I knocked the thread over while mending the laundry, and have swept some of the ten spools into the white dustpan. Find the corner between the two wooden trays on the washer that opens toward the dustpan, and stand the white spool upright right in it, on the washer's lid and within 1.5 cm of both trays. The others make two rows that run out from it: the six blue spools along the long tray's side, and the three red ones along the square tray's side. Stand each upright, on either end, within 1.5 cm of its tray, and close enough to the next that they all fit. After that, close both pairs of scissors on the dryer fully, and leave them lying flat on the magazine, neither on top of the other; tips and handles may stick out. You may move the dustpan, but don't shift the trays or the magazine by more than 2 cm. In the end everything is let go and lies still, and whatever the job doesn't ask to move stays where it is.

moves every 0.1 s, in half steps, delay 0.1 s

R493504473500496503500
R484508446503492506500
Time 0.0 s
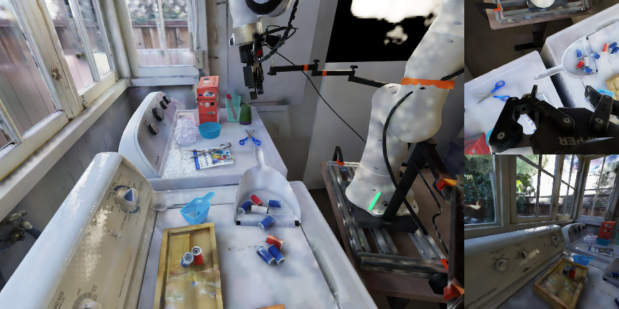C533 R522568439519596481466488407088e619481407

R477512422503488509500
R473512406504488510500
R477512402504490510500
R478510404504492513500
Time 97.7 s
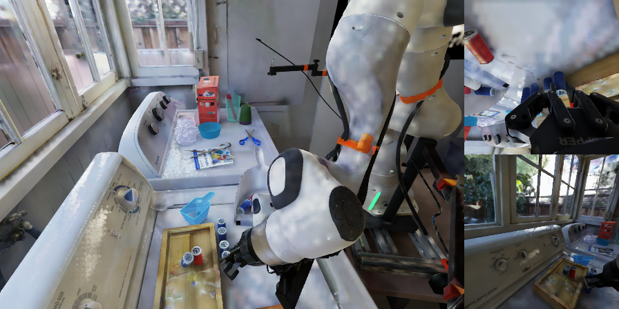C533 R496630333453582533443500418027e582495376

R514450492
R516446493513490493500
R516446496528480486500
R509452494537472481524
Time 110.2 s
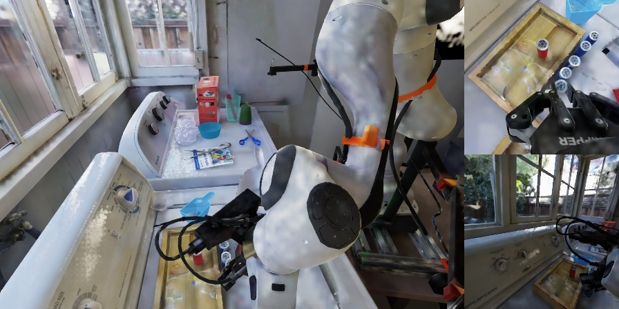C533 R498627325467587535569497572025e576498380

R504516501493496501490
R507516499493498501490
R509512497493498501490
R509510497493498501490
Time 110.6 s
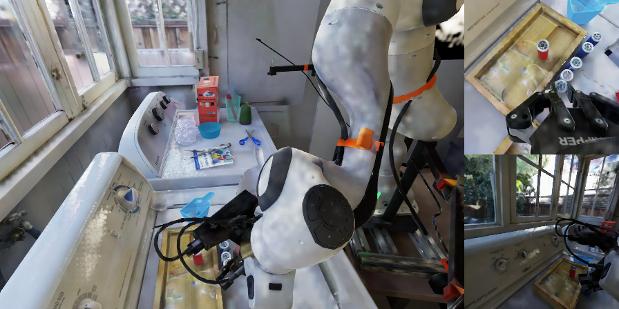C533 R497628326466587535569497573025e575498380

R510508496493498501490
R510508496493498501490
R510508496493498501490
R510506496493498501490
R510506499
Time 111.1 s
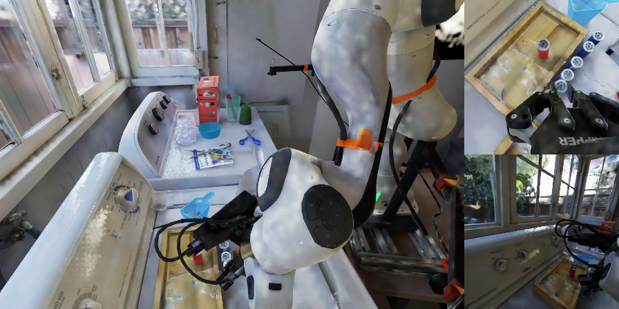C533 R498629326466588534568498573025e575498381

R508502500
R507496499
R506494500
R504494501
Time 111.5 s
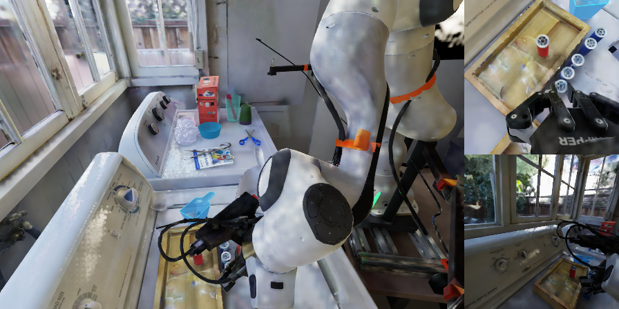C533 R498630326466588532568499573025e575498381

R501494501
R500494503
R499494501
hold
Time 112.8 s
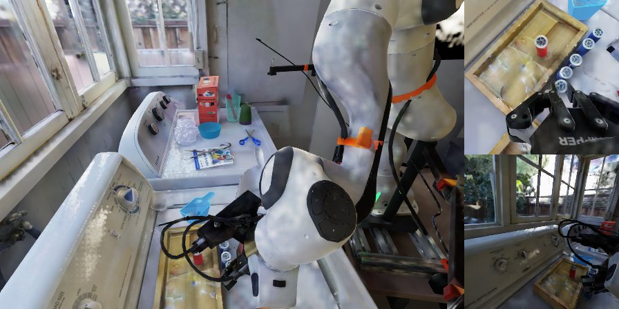C533 R499629326466588532568500573024e575498381

R496508499
R497508497
R497508497500500500496
R497508497500500500489
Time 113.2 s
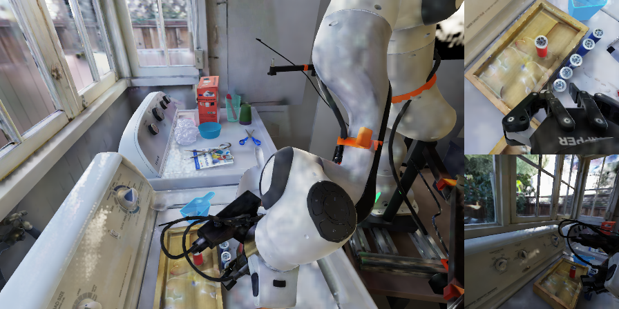C533 R499629326465588532568500573038e575498381

R497506497500500500490
R497504497
R496500496
R496498496
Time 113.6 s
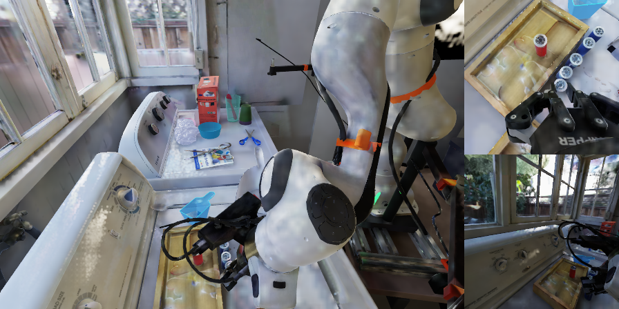C533 R499630326466588532568500573027e575498381

R496498496
R497500497
hold
hold
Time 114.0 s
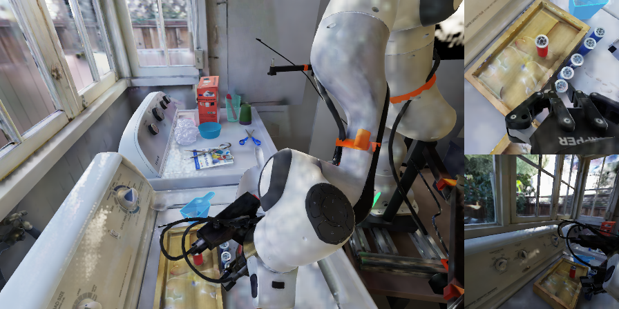C533 R498630326465588532568500573027e575498381

hold
R501496499
R503490497
R504484496
R506476497
R510464496
R516450496
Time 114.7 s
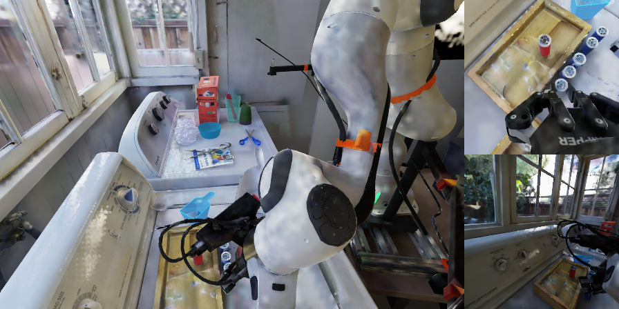C533 R498630324465588531568501574027e575498381

R521438504499516493500
R524430516499530487500
R519434534500540483524
R518444547499546482524
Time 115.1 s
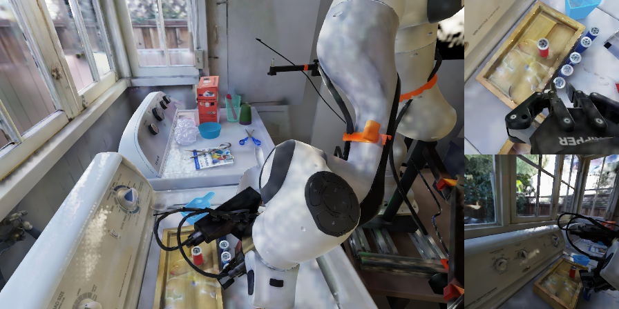C533 R499624323469590532574502567028e577497382

R514458560500548480521
R514470568500548480512
R512478572503550480500
R513484574503552480500
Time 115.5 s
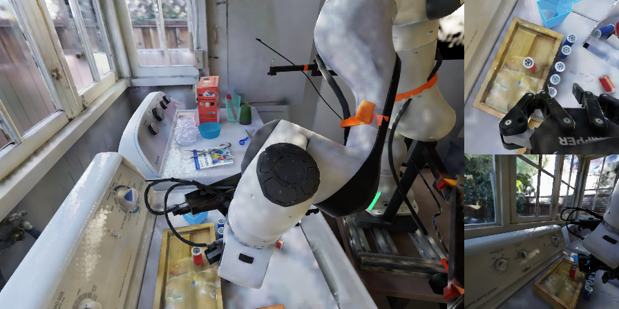C533 R498618331484592536588497547051e578496383

R513488574504554482500
R513494571507554482500
R513500571510554482500
R513504571510554482500
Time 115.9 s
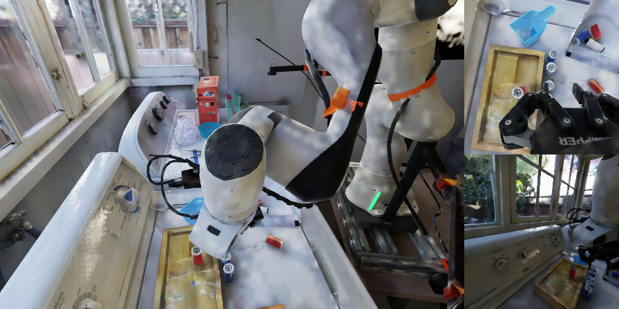C533 R498617342500591541597490523051e576496386

R512510569511554480500
R512510569513554482500
R514512568514552480500
R515514567516552482500
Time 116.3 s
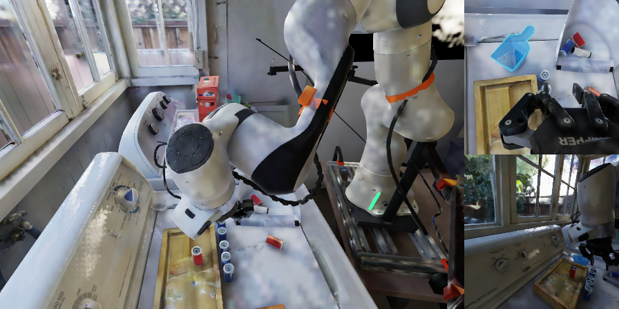C533 R498619354516588544599484496051e571499387

R516516565519552482500
R518518561520550483500
R518512538513536485500
R520512531511532486500
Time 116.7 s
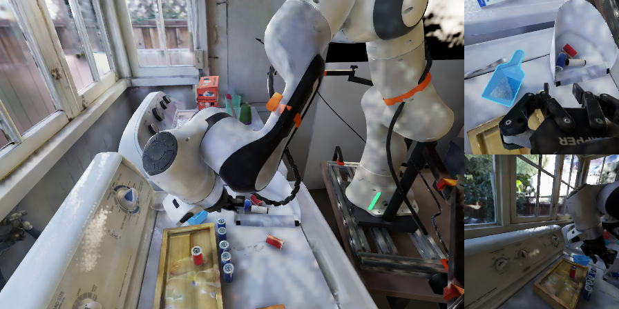C533 R498622366531583547594481471051e565504387

R522508526513530487500
R525506526513530487500
R522504520510526487500
R524504513509522489500
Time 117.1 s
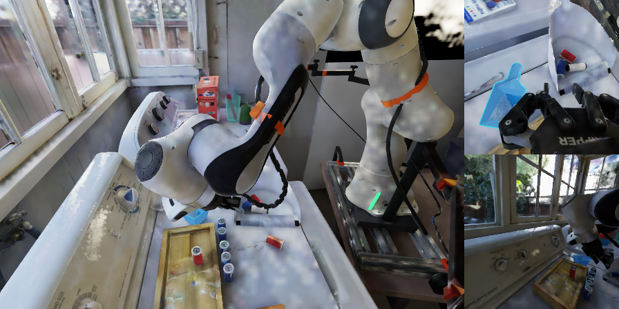C533 R499625371539578548589481458051e561508387

R524502507507518490500
R525502506506518489500
R527500504506516489500
R525500506506516489500
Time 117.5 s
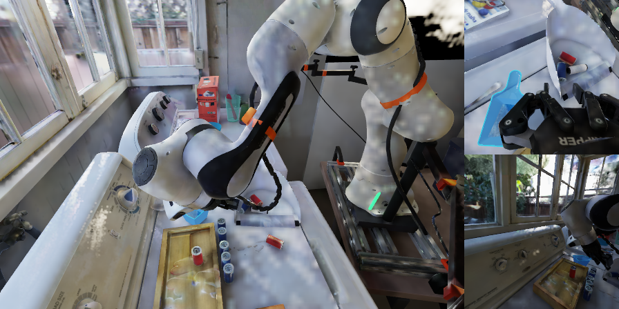C533 R499627374544576548585482451051e559510387

R525500506507516490500
R523498500504514490500
R521494496502510490500
R520490492500508492500
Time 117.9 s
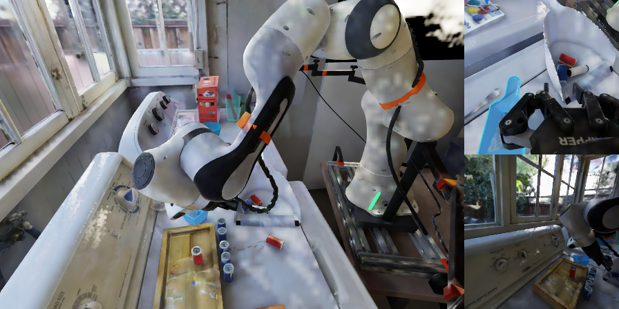C533 R500629376547574549582483446051e558512387

R518486490500506492500
R520486492500506492500
R520486492500504492500
R516490493499504493500
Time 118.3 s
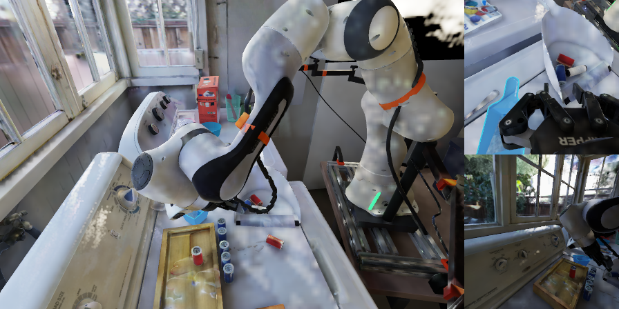C533 R501628376549573548581482444051e557512387

R510494496
R504498499
hold
hold
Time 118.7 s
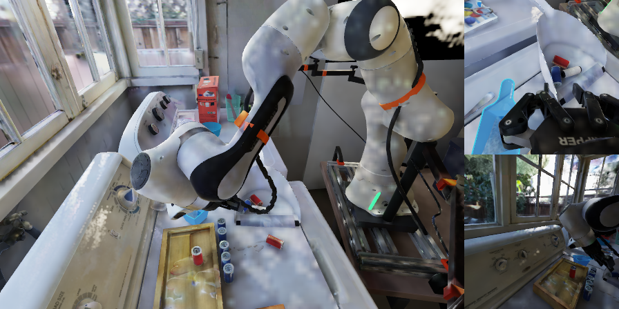C533 R503627375551572547580480443051e558512387

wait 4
R499494501486488500507
R499492501473478498507
R501488501463468500506
R506486506460464502500
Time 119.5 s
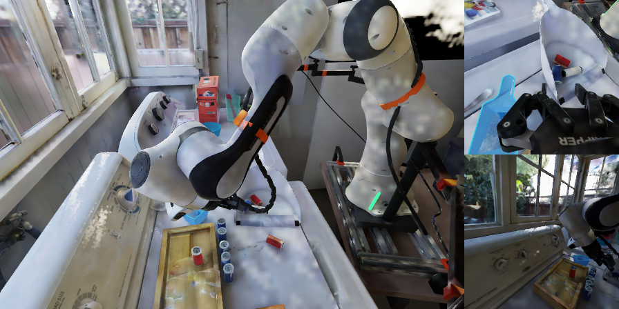C533 R502628374550573545582475449058e558512388

R515484510459460504500
R523484512460460505500
R528486514459458507500
R530486516460456508500
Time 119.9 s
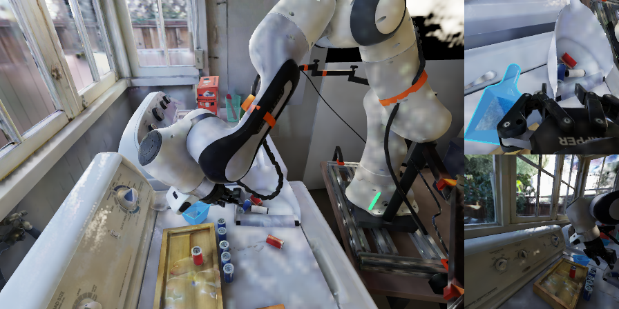C533 R501627375544581538589466471058e562506393

R531488517462454510500
R531488517463454511500
R532490516465454510500
R532490516466454511500
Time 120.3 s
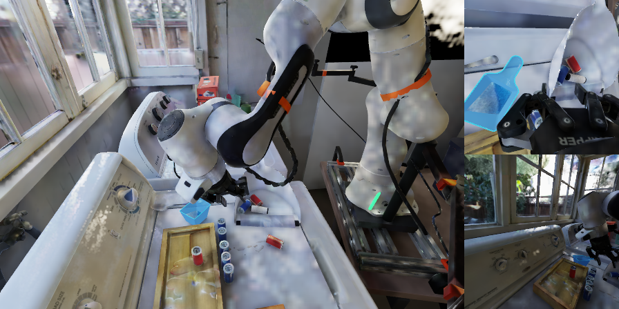C533 R503626376535589530593464497058e570498397

R531492517467452512500
R531492517467452515500
R531492517469450517500
R531492517472450517500
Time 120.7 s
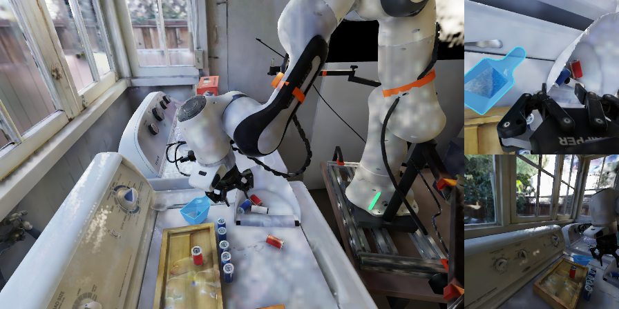C533 R504626378527594521592469524058e578493400

R531492517473450518500
R531492517474450520500
R528494517476450521500
R528494517477450522500
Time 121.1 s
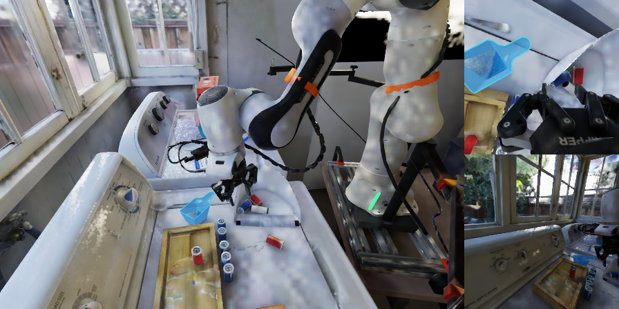C533 R506626380517598512585479549058e585489401

R525496517479450524500
R524498516480448525500
R522500514483452525500
R521502513486454525500
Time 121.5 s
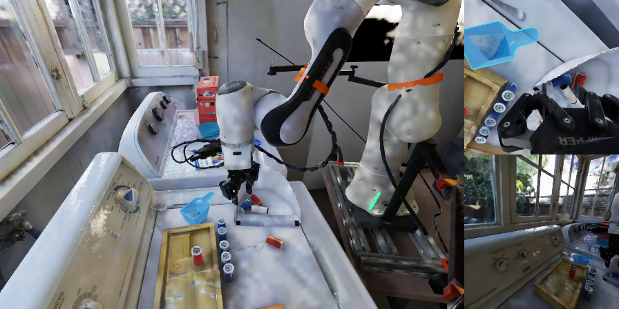C533 R508627381507600502571494570058e592486401

R517498511491468520500
R514496511497480514500
R513492510501490510500
R508492509503494509500
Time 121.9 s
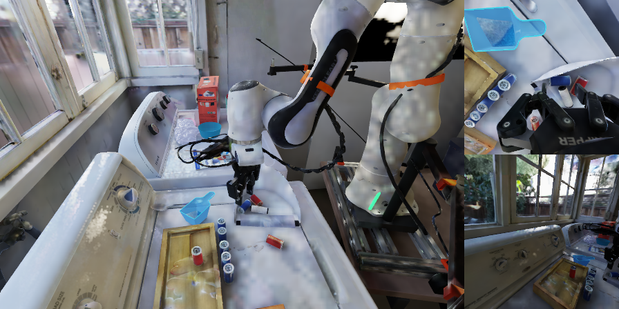C533 R509628381501600496560502580058e595485400

R507492507503496509500
R507492507503496509500
R510494507501498507500
R508494506
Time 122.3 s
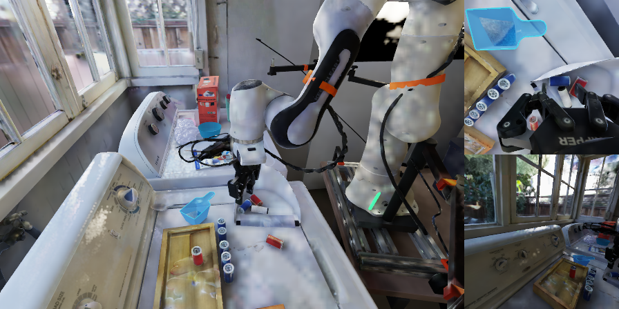C533 R509628382499600497559503581058e596485400

R506496503
hold
hold
R496502499
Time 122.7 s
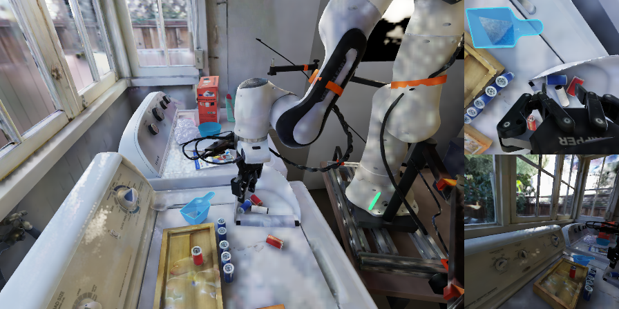C533 R511627383497600498559504581058e599484399

R496502499
R496502499
R497502497
R497502497
R497502497
R497502497
R497502497
R494518497499500499492
R493534496500500497492
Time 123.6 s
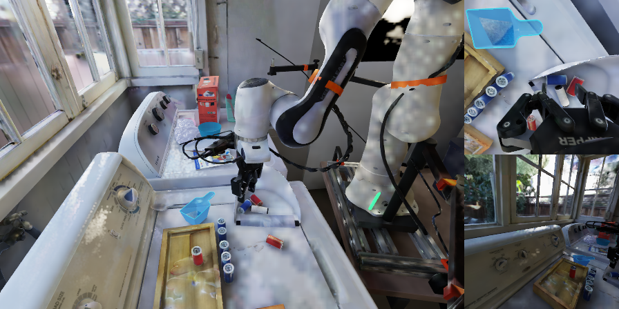C533 R511627383497600497559504581057e598484400

R493534496500500497494
R493536499
R492534500
R491532503
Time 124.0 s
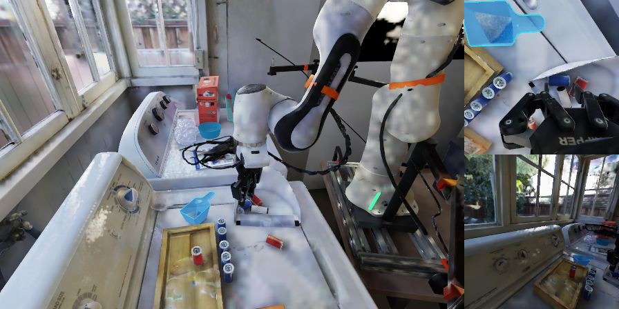C533 R511631382498600496558504581049e595485400

R493530504
R493528504
R494528506
R494522506
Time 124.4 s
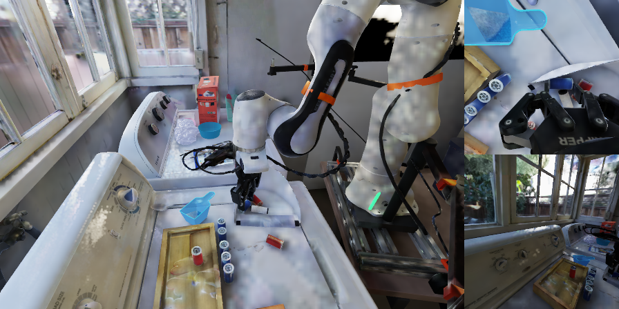C533 R511634381498600496558504582050e591486401

R494520506
R493520504
R493518504
R494516506
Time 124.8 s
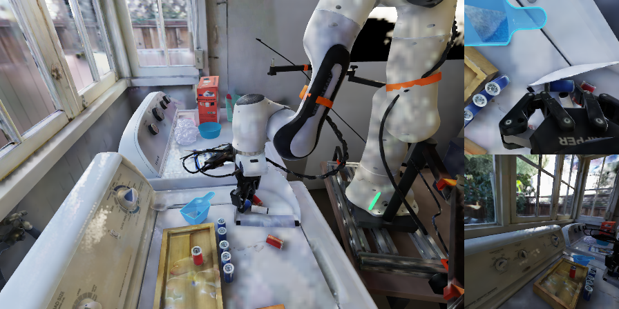C533 R510637381499600496558504582050e589487402

R496512504
R496508504
R496506504
R496504504
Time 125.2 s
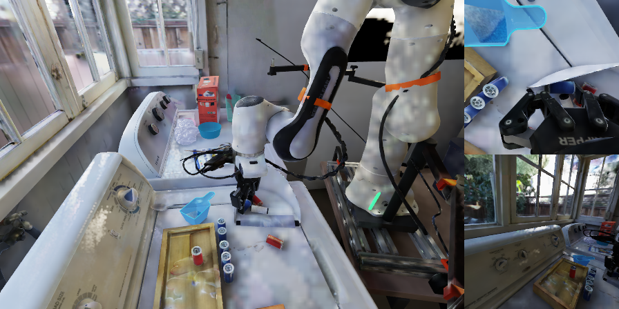C533 R510638381499600496558504582050e587488403

R496504504
R496504501
R497504500
hold
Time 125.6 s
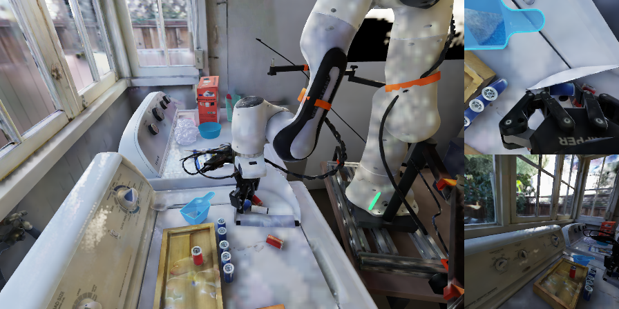C533 R510638382498600497559503581050e587488403

hold
hold
R500498500501500501460
R500498500501500501460
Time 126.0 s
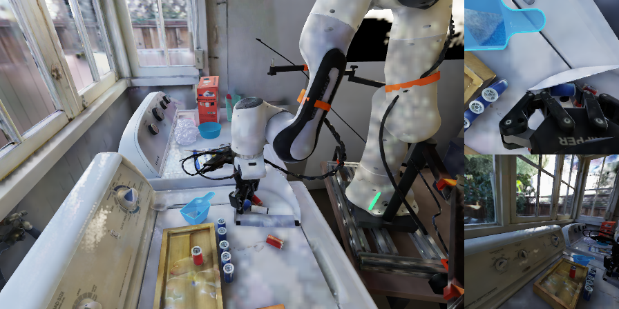C533 R510639382498600497559503581049e586488403

R501498499500500500460
R503500500500500500460
R503500500500500500460
hold
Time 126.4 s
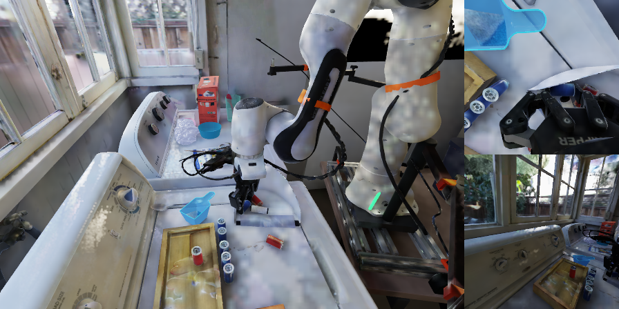C533 R509639382498600498559503581047e587488402

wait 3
R503478500
R503456500
R503456500
R507460501
R511472503
R513482504
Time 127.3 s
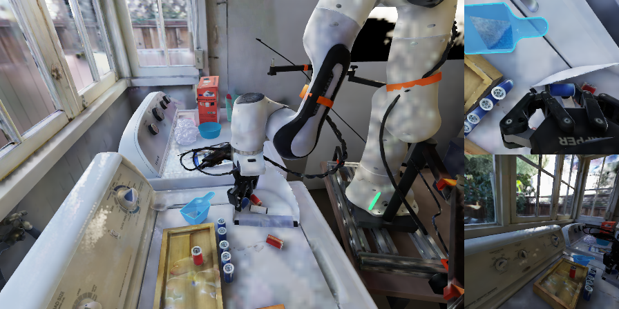C533 R508635381496600498560504580047e589487402

R516488504
R516490504
R513490504
R507490504
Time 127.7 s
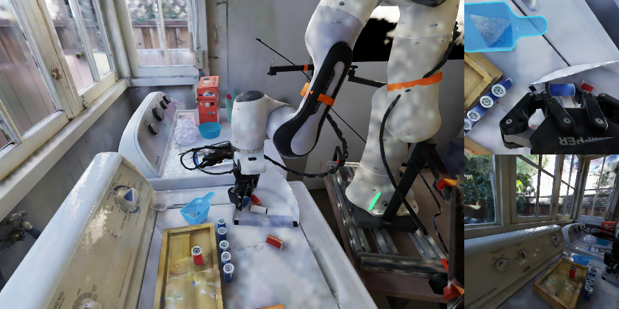C533 R509634381497600497559504580047e590487401

R504494504
R503498503
hold
hold
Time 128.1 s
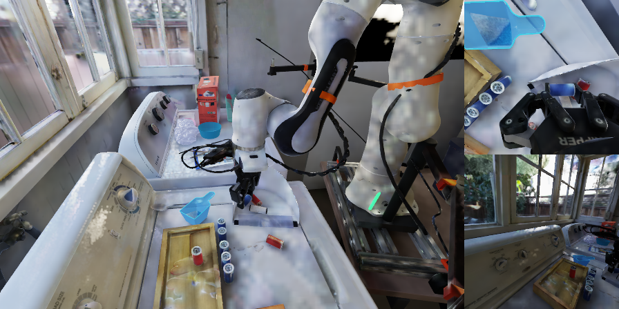C533 R510633382498600498559503581047e592486401

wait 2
R496502499
R496502499
R496502499
R496502499
R496502499
R499484482
R500466463
R503464441
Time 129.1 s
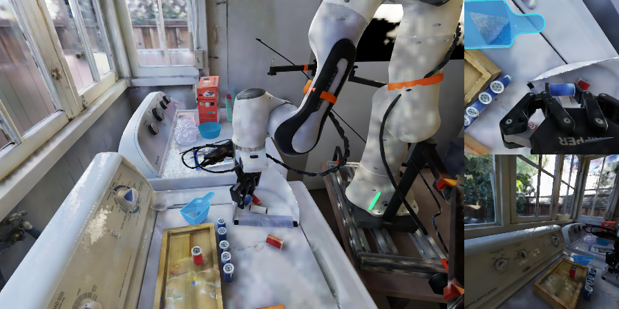C533 R510633381498600497559503581047e592486401

R506464427504500499490
R511476417
R511488414
R511502419506502497490
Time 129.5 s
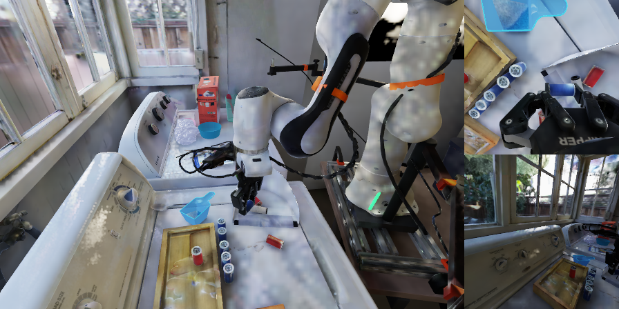C533 R511629370498600497558503582047e594485398

R508512431506504497490
R502518448504504499490
R498528460
R495534469
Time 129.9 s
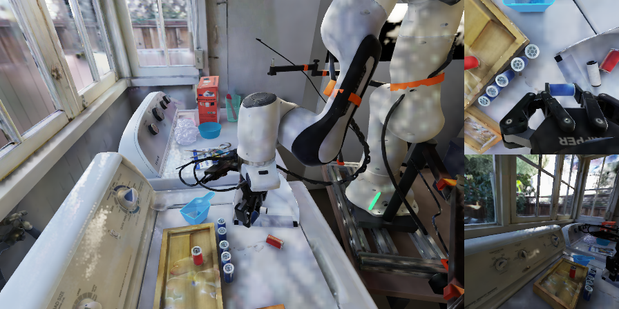C533 R513629360499600499558502582047e594486397

R492536472501504499490
R489534474
R487530479
R486530486
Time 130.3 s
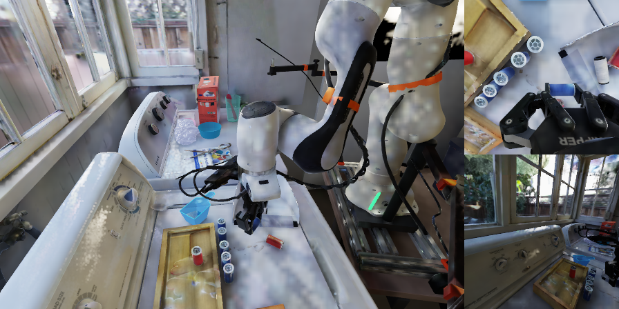C533 R514633358501600500558500581047e590487397

R486528489
R486526491
R486524491
R486524491
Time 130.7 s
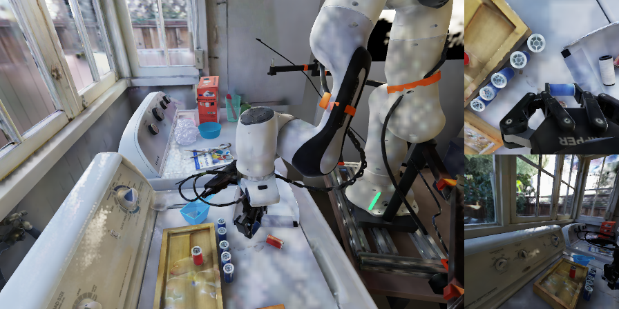C533 R514635357501600500558499581047e587488397

R486520491
R487516490
R487512490
R487508493
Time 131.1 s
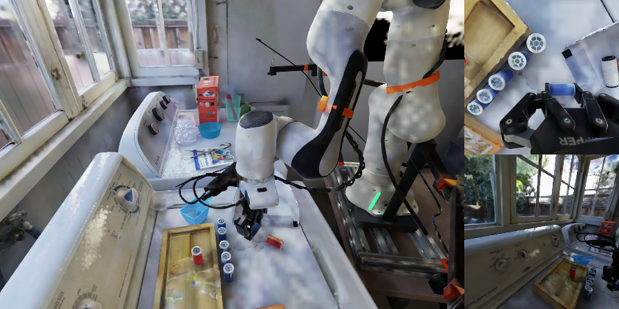C533 R514637357501600500558499581047e585489397

R487508493
R487508493
R490508493
R494506494
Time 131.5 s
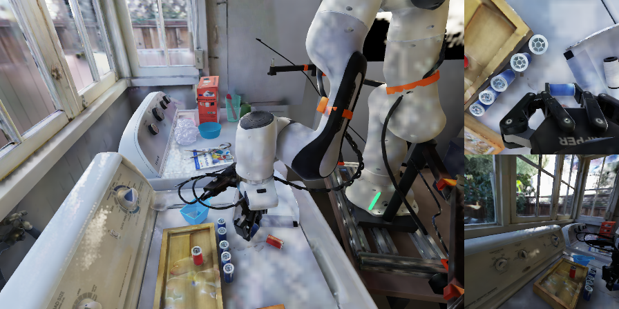C533 R513637356500600500559500581047e584489397

R497504497
hold
hold
hold
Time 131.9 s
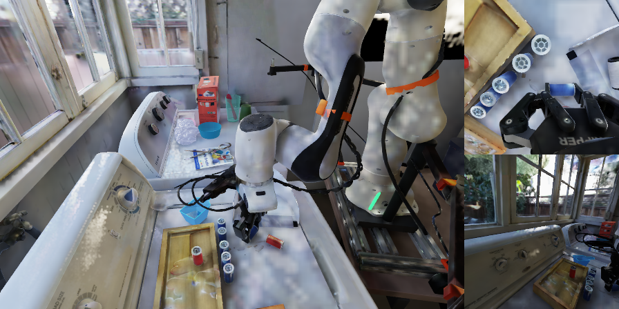C533 R512638356500600500559501581047e583490397

hold
R501498501501498499514
R501498501501498499509
R501498501501500499509
hold
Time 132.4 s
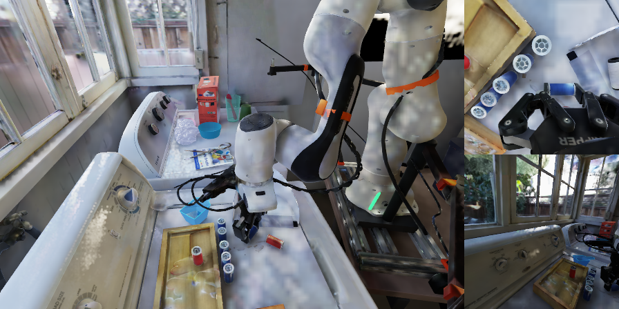C533 R512638356499600500559501581054e583490397

hold
hold
hold
hold
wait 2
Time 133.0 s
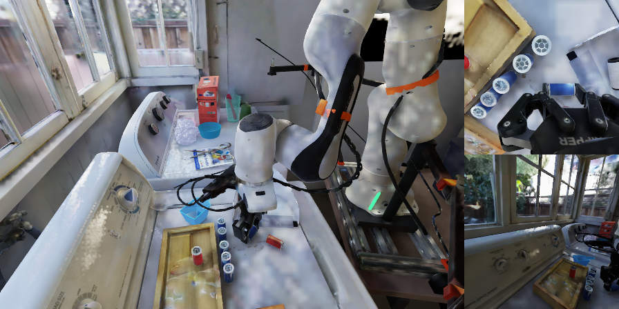C533 R512638356500600500559500581056e583490397

hold
R500488500
R500478500
R500458500
